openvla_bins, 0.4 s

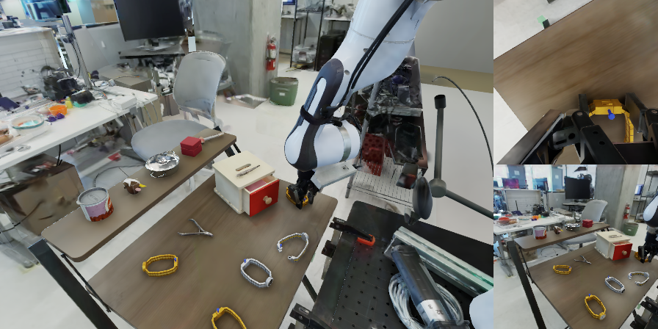R 188 124 884, 0 83 56, -85 30 -44, 44. Camera 611, 0 -83 -56

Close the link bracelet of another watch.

128 128 128 128 128 128 201
